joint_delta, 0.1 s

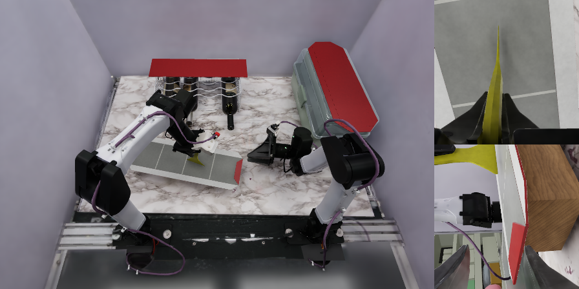R joints 9 106 27 62 -69 69, 266 -92 94, 20 97 -11, 5 -12 -99, 38. L joints -28 95 84 -76 31 83, 248 121 153, -19 -46 -87, -93 37 1, 7. Camera -110 43 852, 49 -1 -87, -1 -100 0

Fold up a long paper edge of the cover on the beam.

R471617567617409484501 L458497546501487458493
